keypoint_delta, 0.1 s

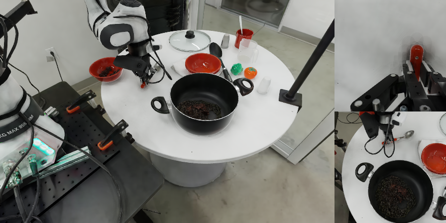R -123 562 667, 1 100 3, -90 -1 43, 16. Camera 579, -3 76 65, 100 4 0

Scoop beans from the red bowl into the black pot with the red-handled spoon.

R500498500538500483466500517
